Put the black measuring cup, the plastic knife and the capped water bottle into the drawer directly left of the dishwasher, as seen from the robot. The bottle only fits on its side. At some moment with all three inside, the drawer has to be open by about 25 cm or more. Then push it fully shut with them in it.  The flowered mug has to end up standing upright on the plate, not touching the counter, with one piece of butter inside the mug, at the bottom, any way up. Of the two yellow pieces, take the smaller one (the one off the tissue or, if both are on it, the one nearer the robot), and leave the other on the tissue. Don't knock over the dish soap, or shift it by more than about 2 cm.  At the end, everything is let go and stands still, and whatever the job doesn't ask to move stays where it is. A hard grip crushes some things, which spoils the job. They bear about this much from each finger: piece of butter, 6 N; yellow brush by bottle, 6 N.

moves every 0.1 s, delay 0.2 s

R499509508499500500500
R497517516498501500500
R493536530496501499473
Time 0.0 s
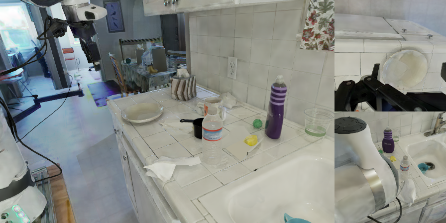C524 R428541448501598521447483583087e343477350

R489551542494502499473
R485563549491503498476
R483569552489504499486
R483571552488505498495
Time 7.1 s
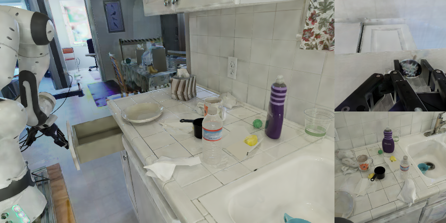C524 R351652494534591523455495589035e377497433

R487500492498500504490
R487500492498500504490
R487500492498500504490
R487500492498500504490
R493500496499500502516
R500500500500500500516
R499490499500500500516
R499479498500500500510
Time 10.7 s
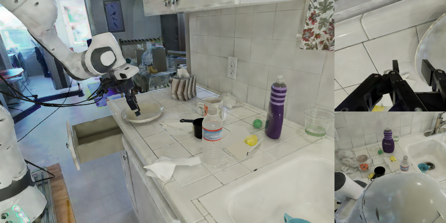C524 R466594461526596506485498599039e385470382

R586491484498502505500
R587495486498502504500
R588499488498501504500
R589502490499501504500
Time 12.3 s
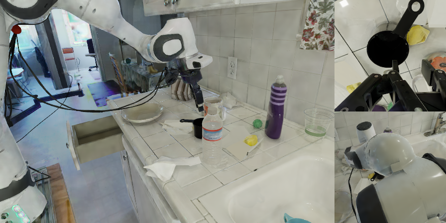C524 R526589448522598500492501600039e412484398

hold
hold
hold
hold
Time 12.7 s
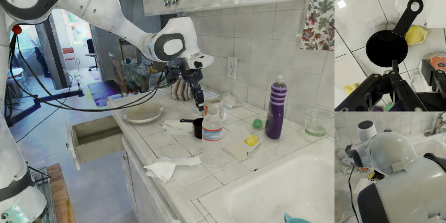C524 R526589448520598502490500600039e413484398

hold
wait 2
R497514500
R495527501
R495535501
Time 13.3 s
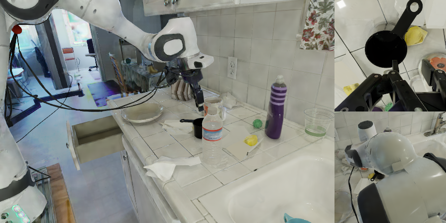C524 R526589449520598502490500600039e413485398

R497537502
R500533501
R503529501
R503521500
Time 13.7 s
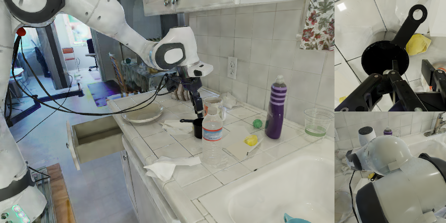C524 R525598449519598501490501599039e415487400

R503516500
R502509501
R501504501
hold
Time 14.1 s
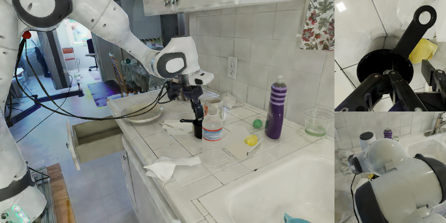C524 R526605449519598501490501600039e418489402

hold
R501500501501500498461
R501500501501500498461
R500500501501500498464
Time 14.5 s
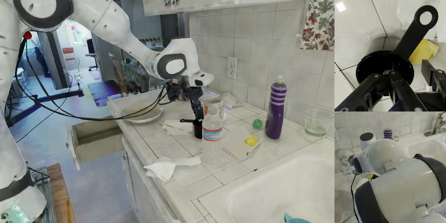C524 R526606449519598501490501600036e418490402

R499501500501500499473
R498501499500500500483
R498500499500500500492
R498500499500500500495
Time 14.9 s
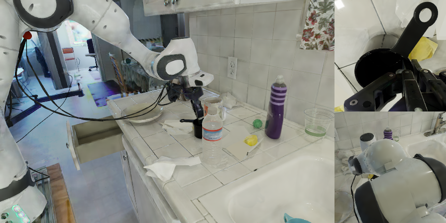C524 R527606449521598502490500600005e418490402

R498500499500500500495
R497500499500500500495
R497500499
R497500499
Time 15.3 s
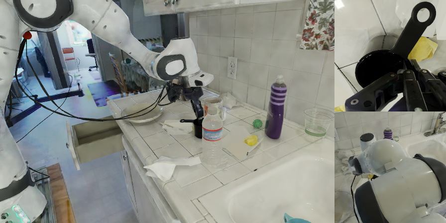C524 R527606449521598502490500600005e418490402

R498500499
R498500499
hold
hold
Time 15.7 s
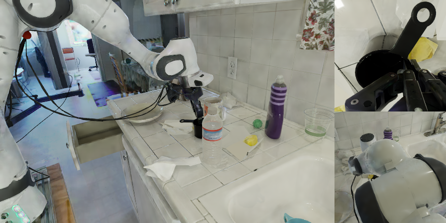C524 R526606449521598502490500600005e418489401

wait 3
R500488500
R500475500
R493468501
R486463502
R464467504
R445474505499501500495
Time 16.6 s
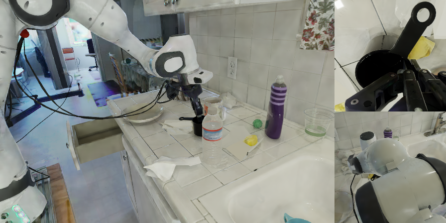C524 R525600450521598503490499600005e415486400

R424483505498504500495
R413489504498507500495
R408492503499510499495
R408494502500511497495
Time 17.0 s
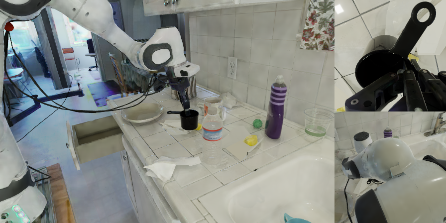C524 R507596453518598501492500600005e405480395

R410495503501513497495
R411495506501513497495
R413494513502515497495
R416494519502515496495
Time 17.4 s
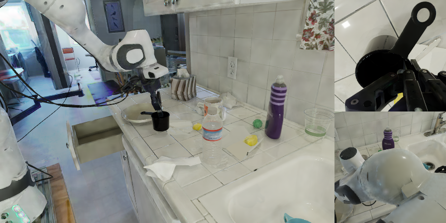C524 R478598455518598497503502600005e392473389

R420495526502516496495
R423497531501517497495
R428500537500517497495
R432502541500518498495
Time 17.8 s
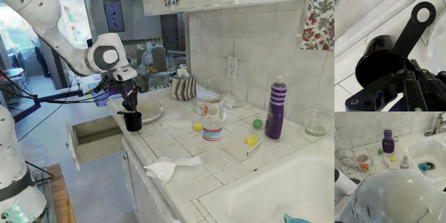C524 R453599462518598496516501599005e384470384

R436507546499517498495
R439512550499517498495
R441519555499516498495
R444525559499516498495
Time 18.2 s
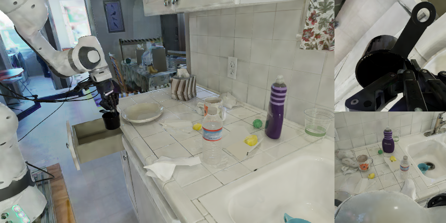C524 R425602474518598494533500594005e380471387

R445534558499516498495
R446541557498515498495
R449550549498513499495
R451557542499512499495
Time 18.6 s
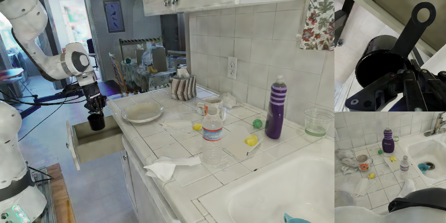C524 R404610487517598491546500589005e380474398

R461562530499508498495
R469564523500505498495
R482561518501503498495
R492557515502503498495
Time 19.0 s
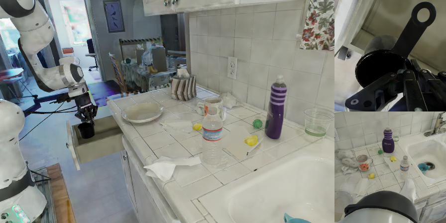C524 R388627492516598487553502585005e382481413

R501548516502502498495
R505540517502502498495
R506530518502501498495
R505523518503501498495
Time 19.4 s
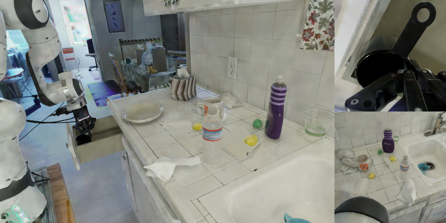C524 R385643491516598486555503584005e383488423

R505517518503501498495
R506512517503501498495
R506508517502500498495
R506505516502500497495e492508509
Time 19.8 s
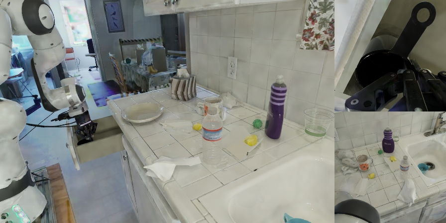C524 R385648491515598486555503584005e383492427

R506504516502500497495e492507508
R506503516502500498495
R504503515502501498495
R504503513
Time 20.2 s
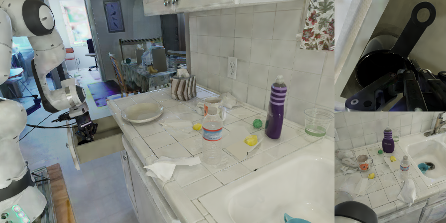C524 R385649492516598487554502584005e382493429

R503503509
R501503504
hold
hold
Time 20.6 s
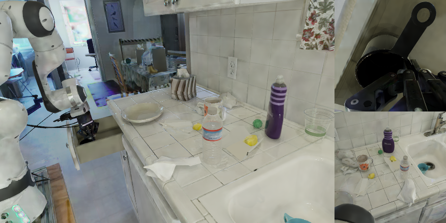C524 R386649495517598488555500584005e381494430

hold
R500498499
R500498499
R500498499
R500498499
R500498499
R500498499
R500498499
R500498499
R500498499
R500498499
R500498499
R500499499
R500499498
R500500498
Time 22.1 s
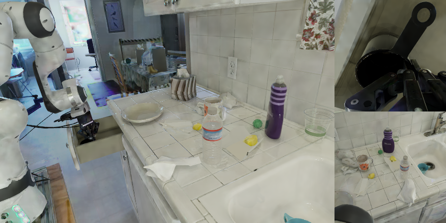C524 R386649496518598488555500583005e381494430

R500500498
R500500498500500500530
R500500498500500500530
R500499499500500500528
R500500499500500500519
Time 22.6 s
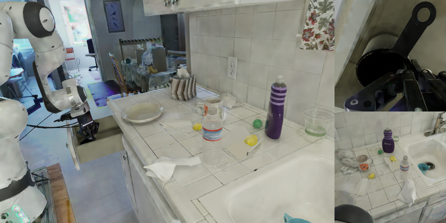C524 R386649495518598488555500583016e381494430

R500500500500500500510
hold
hold
hold
